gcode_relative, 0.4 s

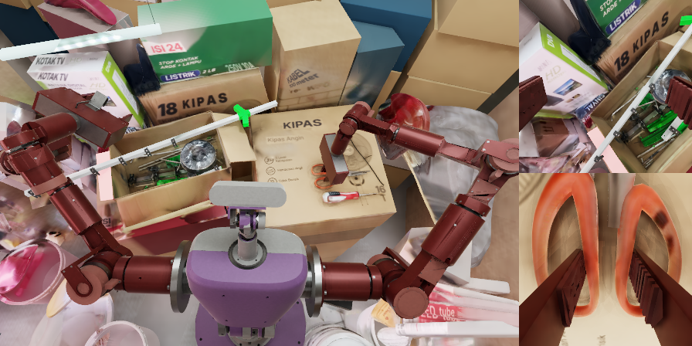R 415 -275 68, 1 1 -100, -98 -18 -1, 32. L 380 376 453, 79 -1 -61, -33 -85 -40, 92. Camera -118 -23 1027, 48 0 -88, 3 -100 1

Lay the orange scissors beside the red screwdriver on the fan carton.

T1 G91 G1 X0.6 Y0.7 Z-0.3 A-0.3 B-0.2 C-0.4 S0.0
